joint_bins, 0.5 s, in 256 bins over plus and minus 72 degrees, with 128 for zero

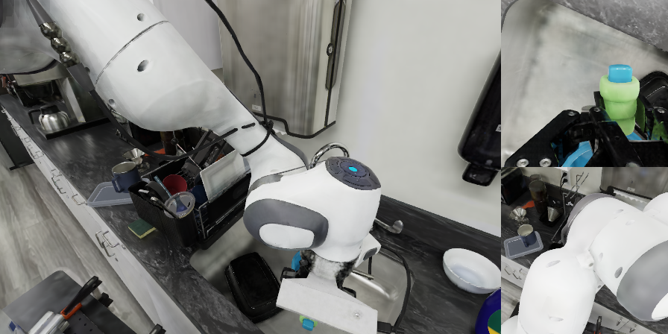R joints -20 27 -30 -121 25 138 -78, 374 -421 92, 2 7 -100, -17 98 7, 34. Camera 77 -478 605, 73 46 -51, 51 -86 -4

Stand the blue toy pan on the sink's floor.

113 156 144 141 140 145 121 1
